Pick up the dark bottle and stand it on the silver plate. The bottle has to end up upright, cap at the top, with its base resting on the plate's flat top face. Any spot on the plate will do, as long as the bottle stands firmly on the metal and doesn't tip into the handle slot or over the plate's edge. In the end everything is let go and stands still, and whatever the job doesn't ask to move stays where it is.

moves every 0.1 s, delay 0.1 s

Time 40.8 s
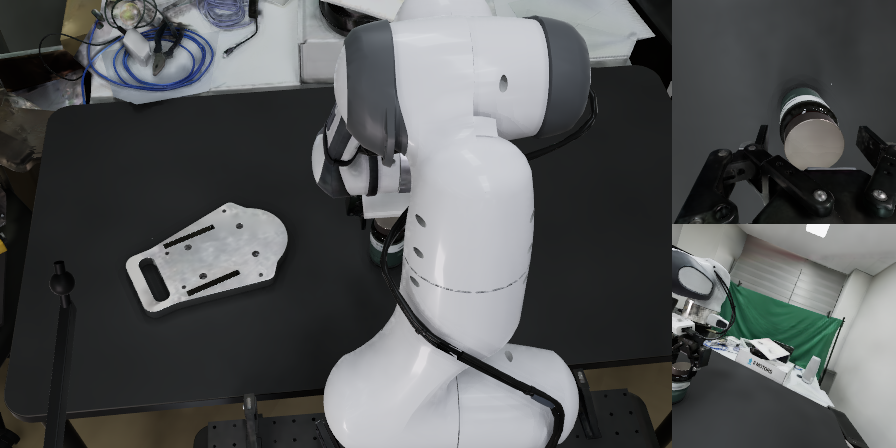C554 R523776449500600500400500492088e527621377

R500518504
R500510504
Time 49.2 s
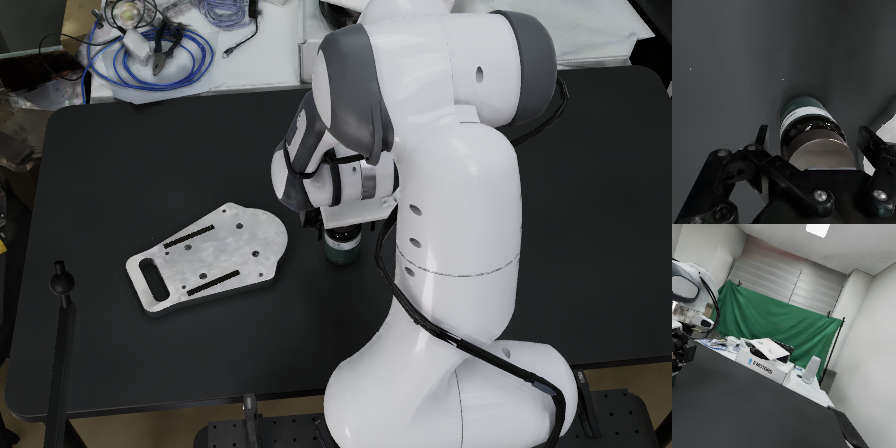C554 R504778449498600499403498476088e521624381

R497508508
R497507506
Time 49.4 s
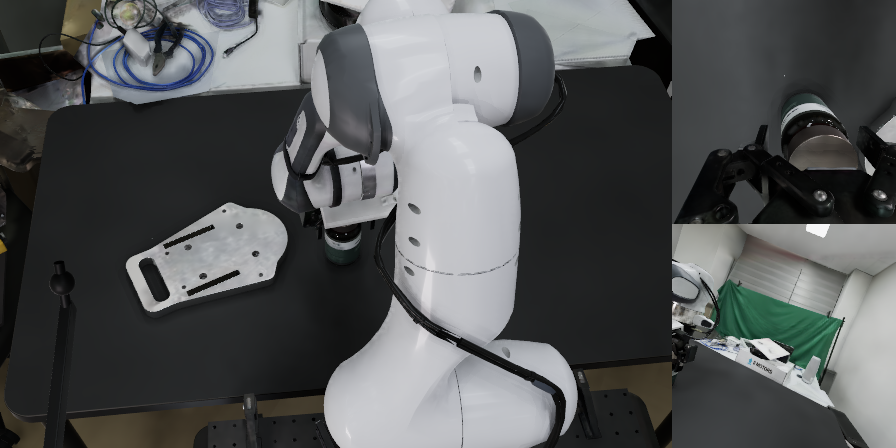C554 R504779451499600500403499476088e521624382

R498505504
R499502502
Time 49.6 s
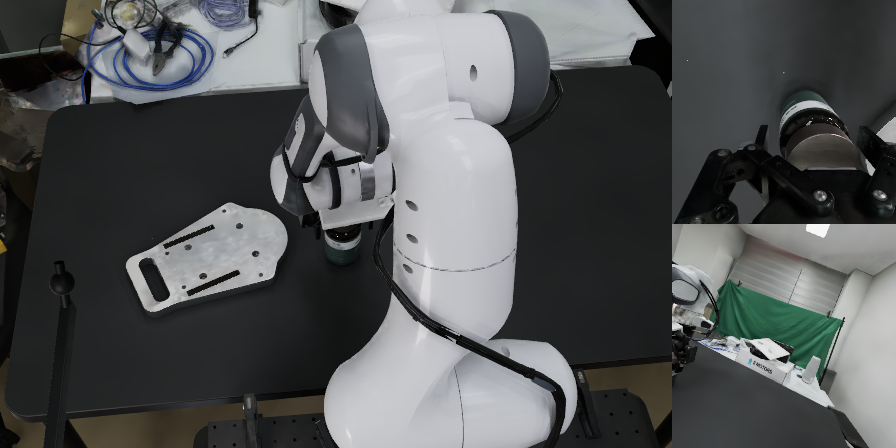C554 R503781451499600500403499476088e521625383

hold
R501498500
